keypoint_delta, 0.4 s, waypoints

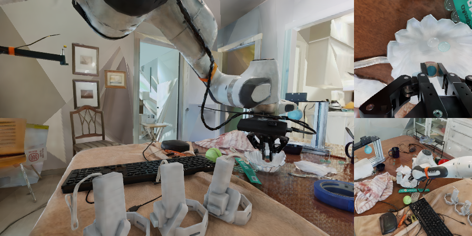R 335 177 633, 24 93 27, -74 -1 68, 20. Camera 228, 0 7 100, 100 -3 0

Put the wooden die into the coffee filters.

R504515511490499515518499489
